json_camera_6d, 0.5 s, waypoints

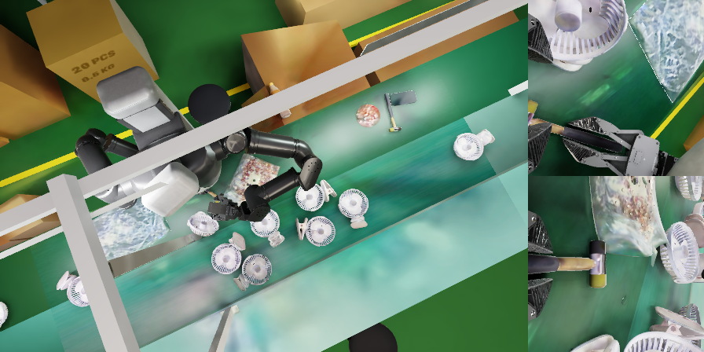R -317 80 1428, 72 54 43, -55 83 -11, 26. L -250 152 1280, -66 -2 75, 18 -97 13, 60. Camera 1441, 0 -13 -99
{"right": {"position": [-0.317, 0.080, 1.428], "rotation": [0.416, 0.159, -0.895, -0.549, 0.829, -0.109], "gripper": 0.026}, "left": {"position": [-0.250, 0.152, 1.280], "rotation": [-0.729, -0.223, -0.647, 0.184, -0.974, 0.130], "gripper": 0.060}}

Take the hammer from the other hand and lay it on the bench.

{"right": {"position": [-0.325, 0.083, 1.416], "rotation": [0.418, 0.157, -0.895, -0.546, 0.831, -0.109], "gripper": 0.000}, "left": {"position": [-0.250, 0.151, 1.280], "rotation": [-0.730, -0.223, -0.646, 0.183, -0.974, 0.130], "gripper": 0.060}}
